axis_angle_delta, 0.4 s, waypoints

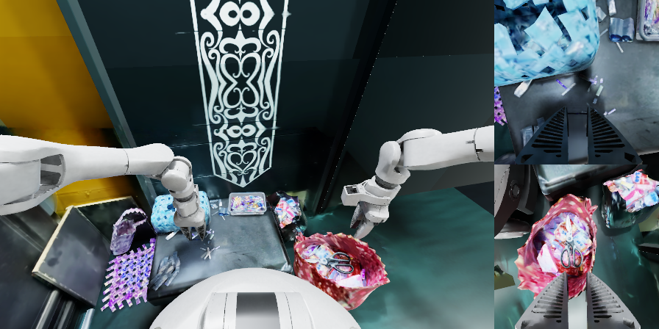R 456 -371 341, 0 0 -100, 99 -13 0, 34. L 479 218 265, 1 0 -100, 2 -100 0, 35. Base. Camera 44 24 972, 78 0 -62, 0 -100 0

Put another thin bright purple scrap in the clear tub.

right rotation: 0.83 0.24 -0.51 0.1; gripper: 3.6
left position: 8.9 -12.9 2.6; rotation: -0.05 -0.72 -0.69 22.4; gripper: 3.3
base: 0.0 0.0 0.0
